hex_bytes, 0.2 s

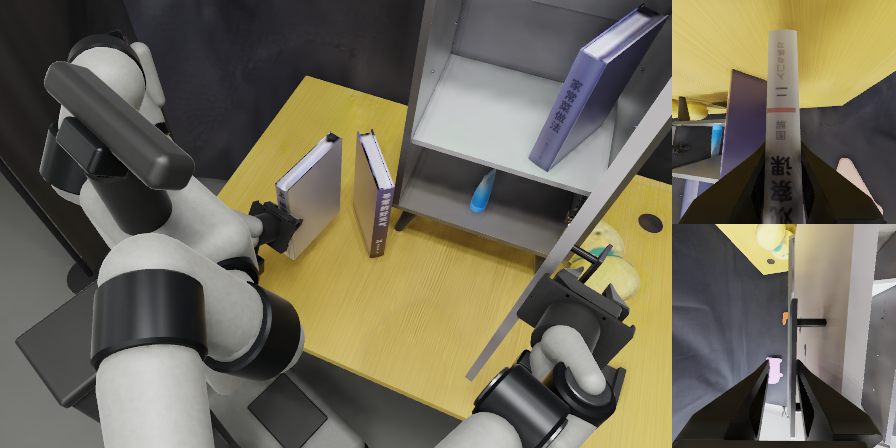R 307 541 280, 60 35 72, -77 0 64, 32. L -85 885 609, 49 60 64, -79 -1 61, 30. Camera 1064, 0 83 56, 100 -1 0

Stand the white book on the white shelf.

800800800800800800A637DE7C379C8958228A0FFF
